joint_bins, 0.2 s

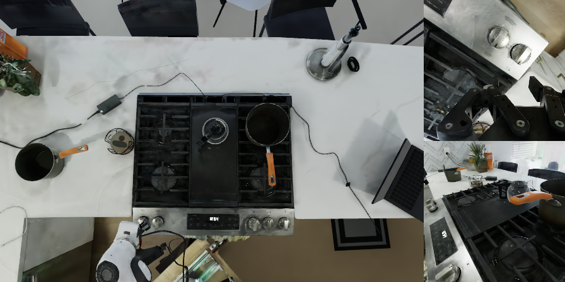R joints -9 -37 -4 -152 -10 128 0, 112 389 166, 14 18 -97, -98 14 -11, 48. Camera 451 323 1271, 11 12 -99, 75 -66 0

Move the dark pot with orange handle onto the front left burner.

119 134 113 139 123 131 115 146
